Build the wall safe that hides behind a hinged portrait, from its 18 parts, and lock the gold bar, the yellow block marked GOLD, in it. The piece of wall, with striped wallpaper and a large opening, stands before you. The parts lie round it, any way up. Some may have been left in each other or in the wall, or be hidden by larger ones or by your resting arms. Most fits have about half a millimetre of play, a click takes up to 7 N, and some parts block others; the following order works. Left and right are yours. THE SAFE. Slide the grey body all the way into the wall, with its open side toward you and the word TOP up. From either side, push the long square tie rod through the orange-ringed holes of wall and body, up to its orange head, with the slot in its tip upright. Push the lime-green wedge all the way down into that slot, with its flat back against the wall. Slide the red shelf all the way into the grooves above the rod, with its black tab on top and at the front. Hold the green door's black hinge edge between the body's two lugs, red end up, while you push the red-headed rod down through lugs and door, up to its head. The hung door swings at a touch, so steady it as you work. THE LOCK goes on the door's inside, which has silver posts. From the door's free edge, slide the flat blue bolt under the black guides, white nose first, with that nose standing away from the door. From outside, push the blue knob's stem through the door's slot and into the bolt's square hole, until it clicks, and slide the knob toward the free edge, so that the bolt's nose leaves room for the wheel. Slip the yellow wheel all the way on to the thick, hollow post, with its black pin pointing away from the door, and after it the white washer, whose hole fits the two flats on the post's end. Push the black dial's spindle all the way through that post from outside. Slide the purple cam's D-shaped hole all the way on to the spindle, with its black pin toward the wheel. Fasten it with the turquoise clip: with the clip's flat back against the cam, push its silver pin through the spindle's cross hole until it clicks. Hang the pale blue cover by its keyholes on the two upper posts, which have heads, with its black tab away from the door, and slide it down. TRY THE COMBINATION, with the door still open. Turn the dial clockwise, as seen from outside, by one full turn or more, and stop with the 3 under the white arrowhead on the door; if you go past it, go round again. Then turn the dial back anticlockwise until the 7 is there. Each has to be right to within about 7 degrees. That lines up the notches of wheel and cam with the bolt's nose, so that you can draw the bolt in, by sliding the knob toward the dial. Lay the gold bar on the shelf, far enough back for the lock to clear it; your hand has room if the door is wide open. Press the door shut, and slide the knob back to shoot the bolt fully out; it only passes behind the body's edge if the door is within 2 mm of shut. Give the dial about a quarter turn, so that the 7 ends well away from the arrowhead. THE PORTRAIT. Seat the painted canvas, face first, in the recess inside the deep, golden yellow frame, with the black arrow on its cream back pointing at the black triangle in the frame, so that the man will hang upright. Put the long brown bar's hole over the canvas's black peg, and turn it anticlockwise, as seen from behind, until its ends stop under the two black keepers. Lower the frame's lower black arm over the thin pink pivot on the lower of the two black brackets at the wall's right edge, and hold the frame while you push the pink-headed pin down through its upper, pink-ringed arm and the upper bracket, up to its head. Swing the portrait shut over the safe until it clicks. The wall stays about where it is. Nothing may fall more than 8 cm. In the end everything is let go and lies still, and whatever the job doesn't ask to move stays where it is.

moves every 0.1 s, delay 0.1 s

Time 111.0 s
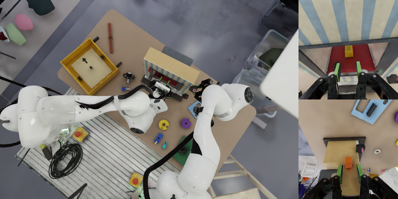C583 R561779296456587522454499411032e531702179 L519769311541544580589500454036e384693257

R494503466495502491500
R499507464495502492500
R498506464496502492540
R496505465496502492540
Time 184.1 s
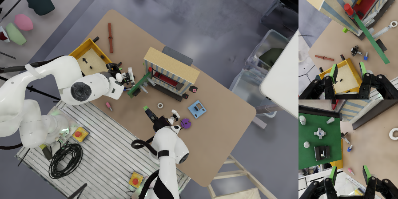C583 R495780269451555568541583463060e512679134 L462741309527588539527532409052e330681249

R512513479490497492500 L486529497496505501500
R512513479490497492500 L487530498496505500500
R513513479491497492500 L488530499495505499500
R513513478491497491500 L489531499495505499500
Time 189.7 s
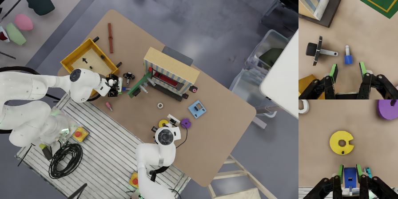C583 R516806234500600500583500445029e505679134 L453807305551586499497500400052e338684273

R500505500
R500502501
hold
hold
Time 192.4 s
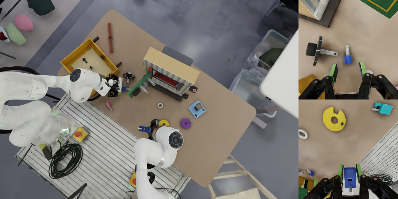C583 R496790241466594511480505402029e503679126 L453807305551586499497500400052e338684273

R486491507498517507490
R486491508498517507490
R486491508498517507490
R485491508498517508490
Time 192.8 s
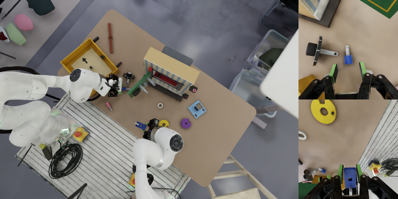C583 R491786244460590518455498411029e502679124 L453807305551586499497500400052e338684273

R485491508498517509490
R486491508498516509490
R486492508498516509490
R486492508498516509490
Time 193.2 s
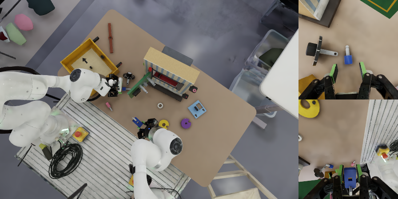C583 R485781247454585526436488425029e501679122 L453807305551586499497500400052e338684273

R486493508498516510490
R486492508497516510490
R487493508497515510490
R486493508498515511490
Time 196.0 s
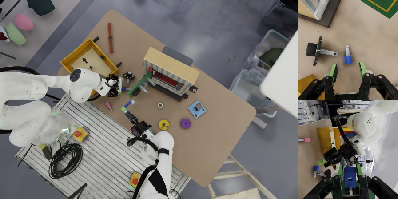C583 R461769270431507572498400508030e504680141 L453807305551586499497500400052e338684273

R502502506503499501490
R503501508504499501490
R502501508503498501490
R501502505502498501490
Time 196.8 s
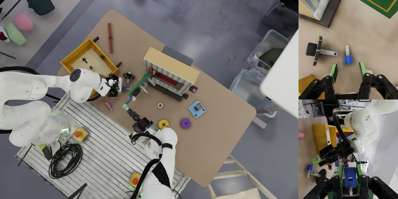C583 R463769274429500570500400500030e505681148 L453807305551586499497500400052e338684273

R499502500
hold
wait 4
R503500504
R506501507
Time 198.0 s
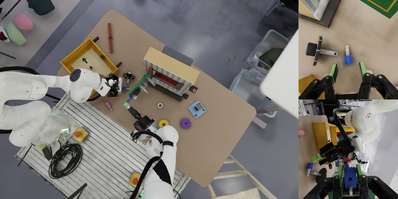C583 R464769277429500570500400500030e506682150 L453807305551586499497500400052e338684273

R503500503
R503501503
R504500503
R505500504
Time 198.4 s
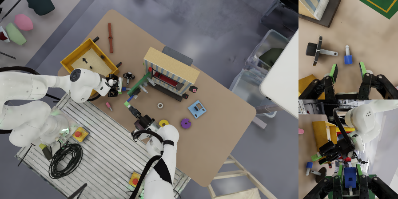C583 R465769278429500570500400501030e506682151 L453807305551586499497500400052e338684273

R504500504
R502500502
R502500501
R502500500
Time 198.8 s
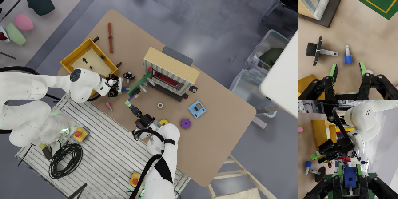C583 R466769279428500570500400500030e506682152 L453807305551586499497500400052e338684273

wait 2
R503500501500501499490
R504500503500502499490
R506500506
R507500508
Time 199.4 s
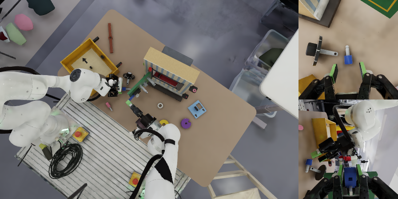C583 R467769280429501571500400501030e506682152 L453807305551586499497500400052e338684273

R508500509
R506500508
R504500505
R504500504
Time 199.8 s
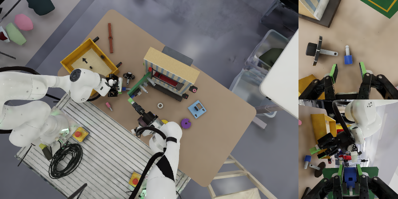C583 R470769283430501571499400501030e507683154 L453807305551586499497500400052e338684273

R505500505
R505500506
R503500504
R502500502
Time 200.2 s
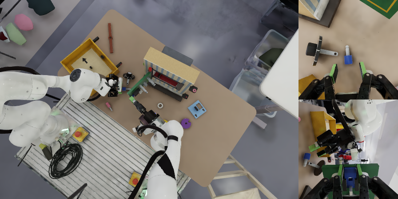C583 R472769285430501571499400500030e508683155 L453807305551586499497500400052e338684273

R502500502
R502500502
hold
hold
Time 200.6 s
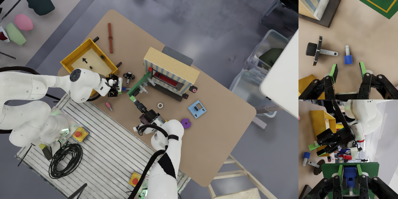C583 R472769285430501571499400500030e508683156 L453807305551586499497500400052e338684273

hold
L505509501
L511517501
L512517502
L510512502
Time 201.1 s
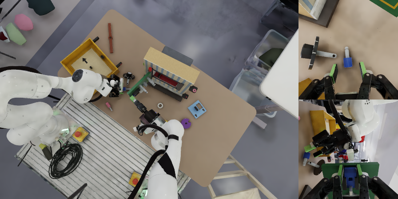C583 R472769285430501571500400500030e508684156 L455811305551586498497500400052e342685276

L504506503501500500460
L501502502501500500460
L501499501500500500460
L500500501500500500460
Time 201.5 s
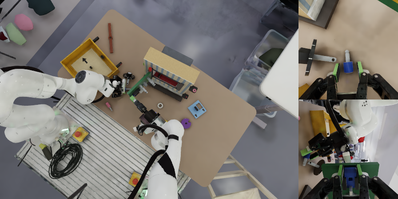C583 R472769285430501571500400500030e508684156 L457814306551586499497501400036e346686278

L500500500500500500469
L500499500500500500477
L500499500500500500479
L500500501500500500479
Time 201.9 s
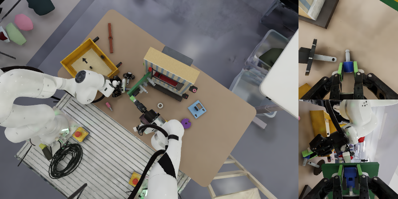C583 R472769285430501571500400500030e508684156 L457814306551586499497501400022e346686278

L500500500500500500479
hold
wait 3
L500495500
L500490500
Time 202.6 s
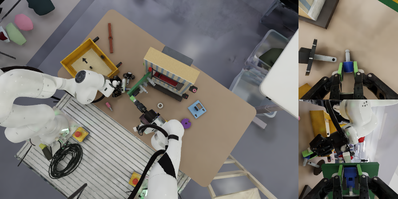C583 R472769285430501571500400500030e508684156 L457813306551586499497501400022e346686277

L499478501
L499468500
L498478500
L498492500
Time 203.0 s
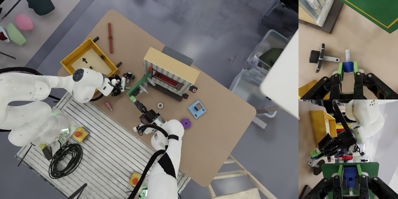C583 R472769285430501571500400500030e508684156 L457805306551586499497501400022e341684272

L499501498
hold
hold
hold
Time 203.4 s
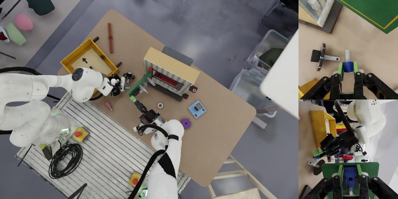C583 R472769285430501571500400500030e508684156 L457804306551586499497501400022e339683271

L498497499501503503490
L495495498501506506490
L493489501500511509490
L492485503500514510490
L492478505499515509490
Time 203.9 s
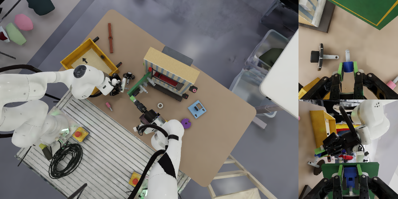C583 R472769285430501571500400500030e508684156 L455801305543590494484501401022e338683269

L491476507498516508490
L493471508497517506490
L496467510498517505490
L503462507497517502490
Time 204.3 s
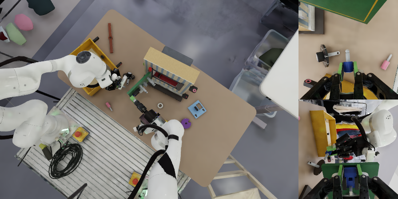C583 R472769285430501571500400500030e508684156 L452790308531594483461496408022e334683270

L508460505496517499490
L517463499496516494490
L521468495496514492490
L519483490497509493490
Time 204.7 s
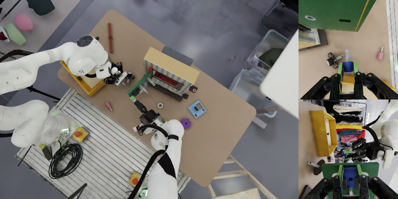C583 R472769285430501571500400500030e508684156 L456774309530591472440495420022e335684272

L512493493498506495490
L508499494499504496490
L507498495499503496490
L507497495500502497490
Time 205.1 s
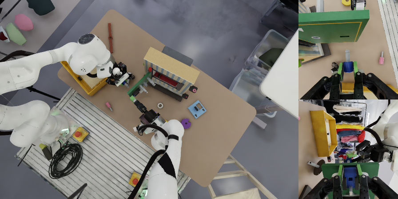C583 R472769285430501571500400500030e508684156 L461771306533588467433498426022e336684272

L506498495500502497490
L506498496499502497490
L505498496499502497490
L504498497499502497490
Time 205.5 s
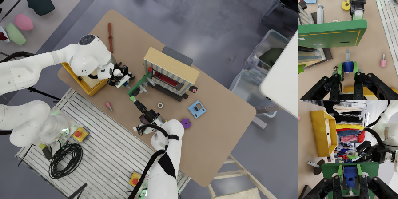C583 R472769285430501571500400500030e508684156 L464770304536587466431500428022e337684273

L502498498
hold
hold
hold
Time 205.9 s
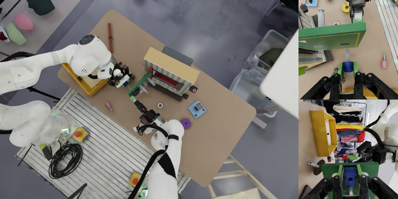C583 R472769285430501571500400500030e508684156 L465769304537586465430501429022e337684273

hold
L503500496
L507501492
L508501492
L506501496
L504499497
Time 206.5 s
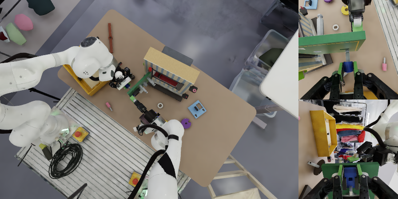C583 R472769285430501571500400500030e508684156 L467770301537586465430501429022e338684273

L504499496
L505500495
L505500496
L505500496
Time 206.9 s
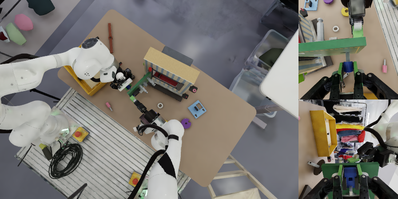C583 R472769285430501571500400500030e508684156 L468770299537586465430501429022e339684272

L505500496
L505500496
L505500496
L503500498
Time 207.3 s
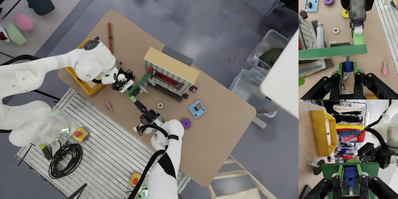C583 R472769285430501571500400500030e508684156 L470770298537586465430501429022e340683272

hold
hold
hold
L502500499
L503500498
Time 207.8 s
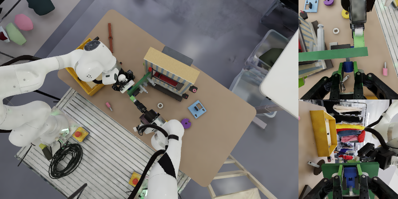C583 R472769285430501571500400500030e508684156 L471770297537586465430501429022e341683271

L503500498
L502500498
L502500497
L503500496
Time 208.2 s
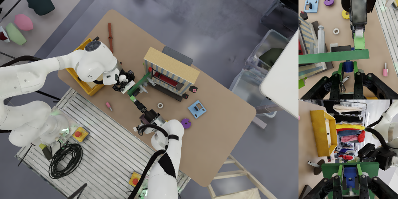C583 R472769285430501571499400500030e508684156 L471770297537586465430501429022e342683271

L504500495
L505500495
L503500497
L501499499
L501499499
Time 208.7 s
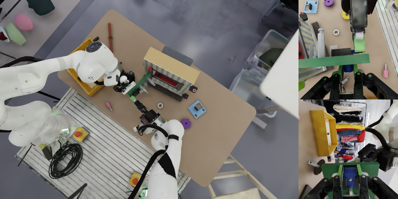C583 R472769285430501571500400500029e508684156 L472770296537586465430501429022e342683270

L501499499
L501499499
L501499499
L501499499
L501499499
L501499499
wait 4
R500500499500500500514
R500500499500500500514 L500500500
R503500496500500500514
R509500492500500500508 L498501502
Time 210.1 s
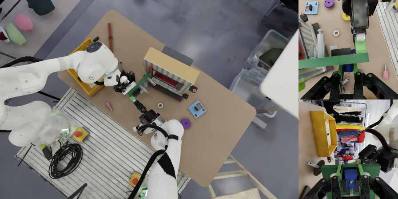C583 R472769285430501571500400500040e508683156 L473769295537586465430501429022e342683270

R513499490 L498501502
R512498490 L498501502
R509499492 L498501501
R508499493
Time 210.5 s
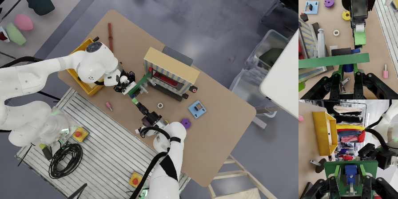C583 R475769282430501571499400501044e508683154 L473769296537586465430501429022e342683270

R508498493
R508498493
R508499493
R506499495
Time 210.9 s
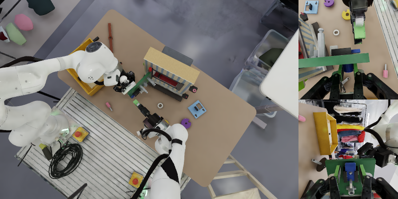C583 R477769280429501571499400501044e509682153 L472769296537586465430501429022e342683271

R505499497
R503499499
R503499499
R503499499
R503499499
R502499499
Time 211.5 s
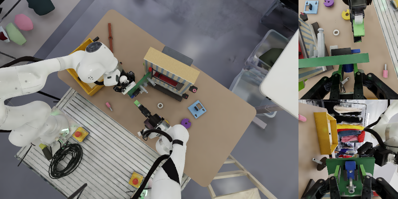C583 R478769279430501571500400500044e509682152 L472769296537586465430501429022e342683271

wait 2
L499500499
L498500498
L499500499
L501500499
